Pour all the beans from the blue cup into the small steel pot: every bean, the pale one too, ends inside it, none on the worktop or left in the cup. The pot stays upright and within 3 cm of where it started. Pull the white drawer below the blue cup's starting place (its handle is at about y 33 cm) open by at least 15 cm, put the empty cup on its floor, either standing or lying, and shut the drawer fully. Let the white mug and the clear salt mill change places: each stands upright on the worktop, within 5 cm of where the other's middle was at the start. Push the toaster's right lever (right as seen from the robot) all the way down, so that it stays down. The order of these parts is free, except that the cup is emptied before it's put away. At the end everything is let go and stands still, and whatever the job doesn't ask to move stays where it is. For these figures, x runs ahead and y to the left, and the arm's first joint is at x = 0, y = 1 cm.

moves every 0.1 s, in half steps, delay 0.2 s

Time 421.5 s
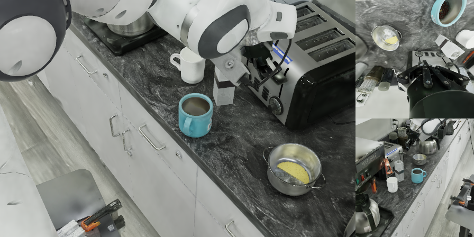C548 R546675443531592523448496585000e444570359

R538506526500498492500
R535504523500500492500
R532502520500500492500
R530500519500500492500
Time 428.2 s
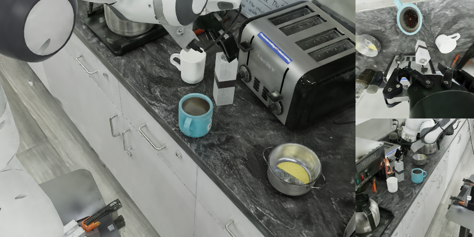C548 R523677468531593518453499588088e443571366

R453528567493506508500
R456536570493506508500
R458538569493508508500
R471528556494506507500
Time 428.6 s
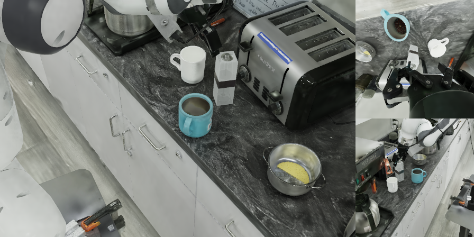C548 R514680476528595515455499589088e444573370

R474522551496506505500
R479514544496504505500
R480510538494504505500
R481506534495502503500
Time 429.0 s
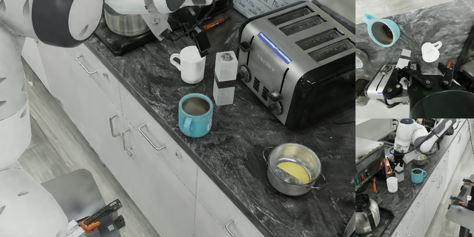C548 R509687483525596513458499591088e448576377

R483502530
R486498525497502503500
R487496521
R488494519
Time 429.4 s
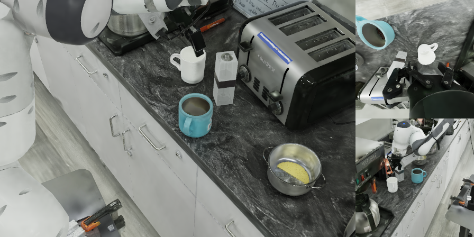C548 R506691488524596512459499591088e450579381

R488494519
R486496519495502503500
R489492516
R492490512
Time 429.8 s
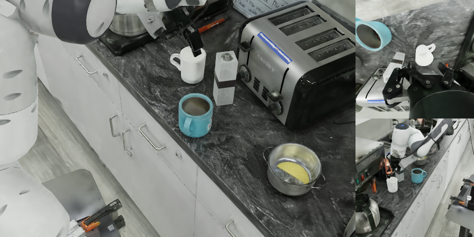C548 R505692490523597511459499591088e450580382

R495486509
R496484505
R495484503
R495484503
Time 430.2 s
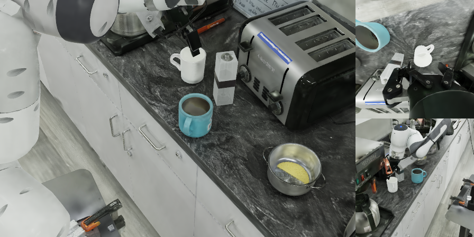C548 R504693491523597511460499592088e451581384

R495486503
R498488501
R498494499
hold
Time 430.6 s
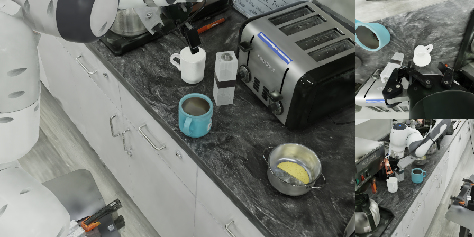C548 R504692492523597509460500592088e451581384

hold
hold
hold
hold
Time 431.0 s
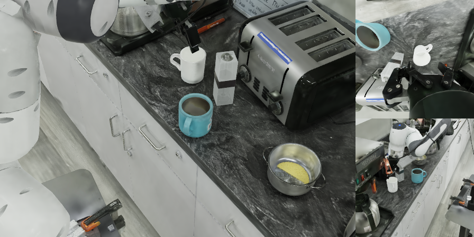C548 R504691492523597509460501592088e451581384

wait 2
R506526500
R512554502
R518574503
R522586509
R523578513
